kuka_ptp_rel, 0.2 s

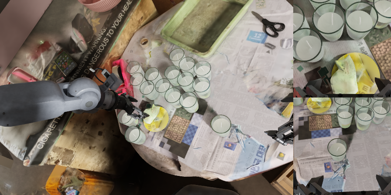R joints -55 -27 16 124 71 -29 -44, 348 -252 284, 22 43 -87, 89 -46 0, 89. L joints 117 46 -55 -111 -107 29 -4, 438 188 113, 19 -22 -96, -71 -70 2, 90. Camera 160 -177 851, 37 40 -84, 13 -91 -38

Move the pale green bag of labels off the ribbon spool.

L: PTP_REL {A1 -0.12, A2 0.80, A3 0.37, A4 0.34, A5 -0.25, A6 -0.01, A7 0.16}
